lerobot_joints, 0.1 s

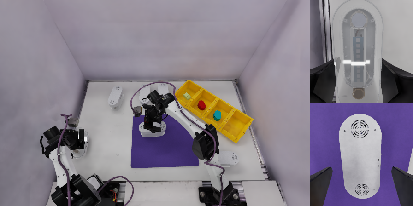R joints 40 131 125 -68 -25 -51, 339 47 124, -8 48 -87, 99 10 -4, 94. L joints 42 64 44 -38 20 34, 218 452 113, 60 8 -80, 5 -100 -6, 61. Camera -83 6 989, 55 3 -84, 4 -100 -1
{"right_j1.pos": 40.3, "right_j2.pos": 130.5, "right_j3.pos": 124.8, "right_j4.pos": -67.8, "right_j5.pos": -24.7, "right_j6.pos": -50.9, "right_grip.pos": 100, "left_j1.pos": 42.0, "left_j2.pos": 64.4, "left_j3.pos": 44.0, "left_j4.pos": -37.5, "left_j5.pos": 20.1, "left_j6.pos": 34.5, "left_grip.pos": 65}

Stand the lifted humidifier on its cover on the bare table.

{"right_j1.pos": 40.5, "right_j2.pos": 130.0, "right_j3.pos": 125.0, "right_j4.pos": -68.8, "right_j5.pos": -24.1, "right_j6.pos": -52.6, "right_grip.pos": 100, "left_j1.pos": 41.9, "left_j2.pos": 66.1, "left_j3.pos": 40.2, "left_j4.pos": -37.5, "left_j5.pos": 22.2, "left_j6.pos": 36.1, "left_grip.pos": 22}
